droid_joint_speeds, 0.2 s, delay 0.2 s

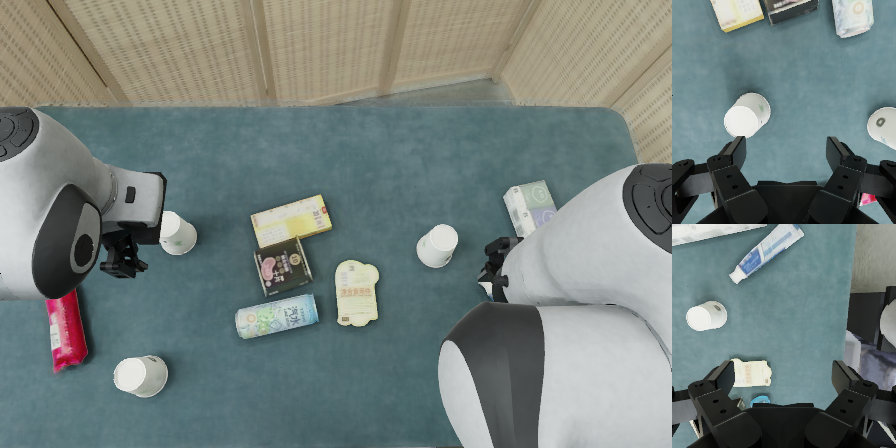R joints 1 -40 1 -153 0 112 45, 329 -240 314, -1 -1 -100, -100 -2 1, 85. L joints -1 -7 2 -144 0 139 45, 460 255 191, 3 -1 -100, -100 -1 -3, 72. Camera 235 -37 870, 35 -2 -93, 0 -100 2

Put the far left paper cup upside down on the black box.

[0.00, 0.00, 0.00, 0.00, 0.00, 0.00, 0.00, 0.00, 0.00, 0.19, 0.00, 0.12, -0.01, 0.07, 0.01, 0.15]
